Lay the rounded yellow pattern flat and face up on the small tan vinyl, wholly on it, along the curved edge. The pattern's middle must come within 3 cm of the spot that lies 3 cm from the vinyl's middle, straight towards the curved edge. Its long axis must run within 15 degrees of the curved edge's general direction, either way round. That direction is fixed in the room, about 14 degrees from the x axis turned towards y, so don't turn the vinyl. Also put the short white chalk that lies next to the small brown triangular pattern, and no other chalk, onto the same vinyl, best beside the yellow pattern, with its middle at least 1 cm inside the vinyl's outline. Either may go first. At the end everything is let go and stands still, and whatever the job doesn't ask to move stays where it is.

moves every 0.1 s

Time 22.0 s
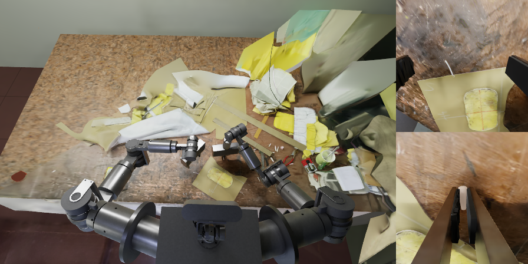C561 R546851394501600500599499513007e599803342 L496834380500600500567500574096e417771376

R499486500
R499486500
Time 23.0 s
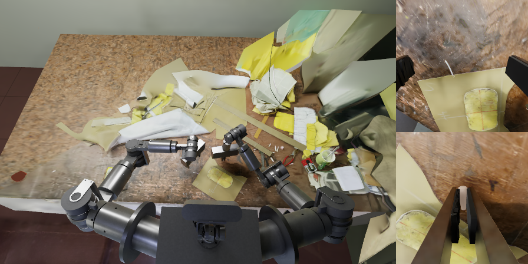C561 R545847389500600500599500516007e599804341 L496834380500600500567500574096e417771376

R489505431501487499494e499525464
R489503419500485500494e498525459
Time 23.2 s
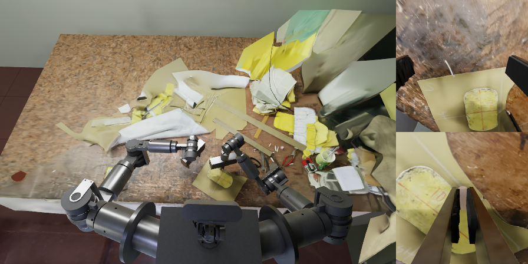C561 R541848370501600501596498528007e598811331 L496834380500600500567500574096e417771376

R491500416499485500494e499523457
R495498421499487501494e499519460
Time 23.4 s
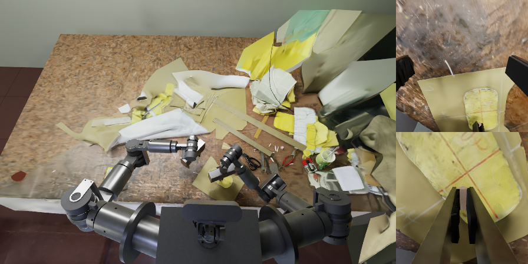C561 R539848356502600500593498536007e598815324 L496834380500600500567500574096e417771376

R498496436500489502494e501515467
R500498462500493501494e501508480
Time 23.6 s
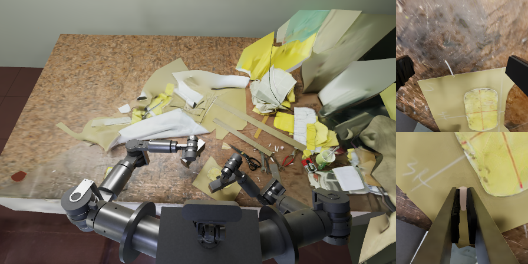C561 R538847340500600500589500545007e598819316 L496834380500600500567500574096e417771376

R500499486e500503493
R500500497
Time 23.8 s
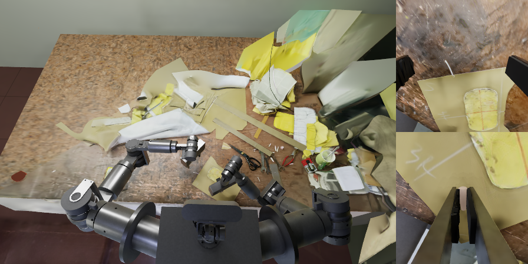C561 R538847338500600500589500546007e598819315 L496834380500600500567500574096e417771376

hold
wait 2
R500506500e501502497
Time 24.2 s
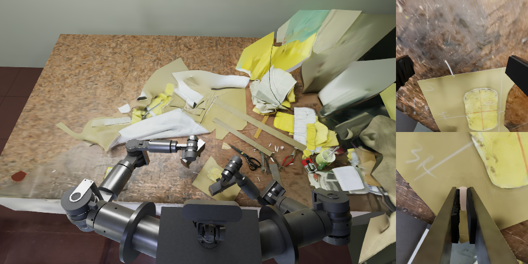C561 R538848338500600500589500546007e598819314 L496834380500600500567500574096e417771376

R500519500e506506491
R501521500e507506490
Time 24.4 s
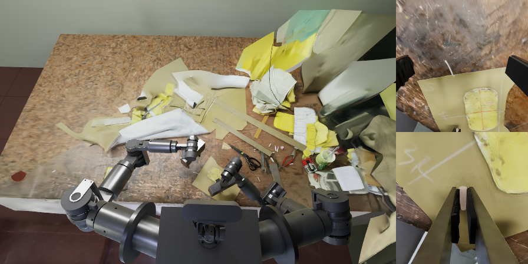C561 R538852338500600501589500546007e599820312 L496834380500600500567500574096e417771376

R501510499e503503495
hold
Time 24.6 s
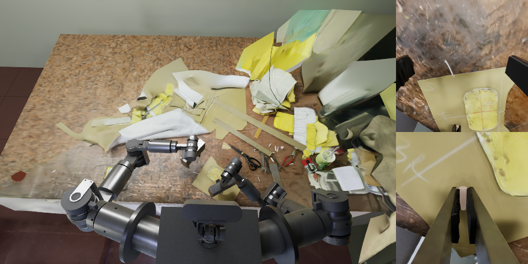C561 R538853338500600500589500546007e600821311 L496834380500600500567500574096e417771376

hold
hold
hold
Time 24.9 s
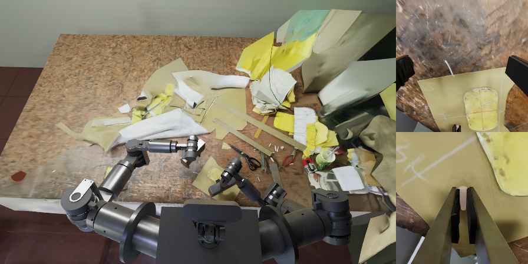C561 R538853338500600500589500546007e600821311 L496834380500600500567500574096e417771376

R500500500500500500534
R500499500500500500534
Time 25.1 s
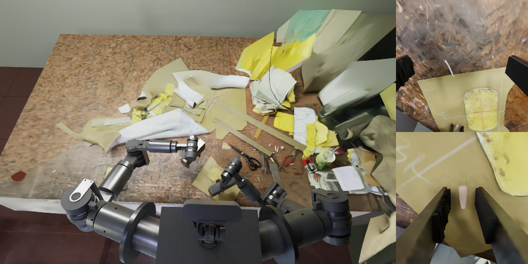C561 R538853338500600500589500546025e600821311 L496834380500600500567500574096e417771376

R500493500500500500515
R500488500
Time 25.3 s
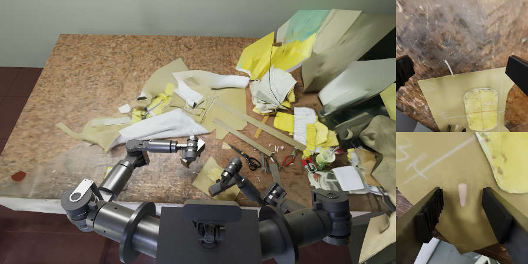C561 R538852337500600500589500546040e599821312 L496834380500600500567500574096e417771376

R500486501
R499489500
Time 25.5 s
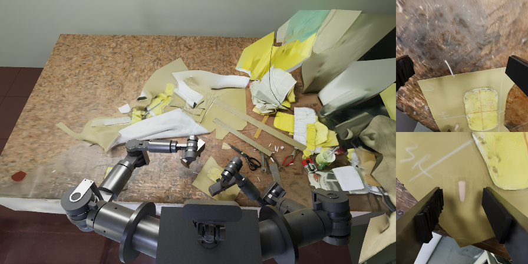C561 R539849337500600500589500546040e598820313 L496834380500600500567500574096e417771376

R499495500
hold
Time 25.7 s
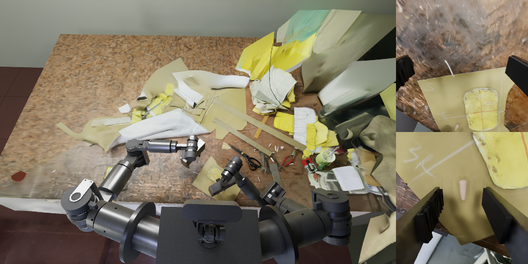C561 R538848337500600500589500546040e598820313 L496834380500600500567500574096e417771376

hold
hold
R510498506499503500500e507501505
